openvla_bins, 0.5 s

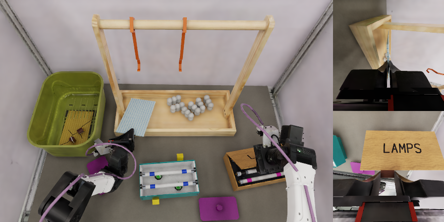R 363 210 885, -7 20 98, 98 -16 10, 40. L -157 91 1037, -8 -69 72, 1 -72 -69, 4. Camera 1050, 1 -50 -86

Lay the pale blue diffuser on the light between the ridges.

134 166 148 116 133 127 107 128 128 128 128 128 128 2
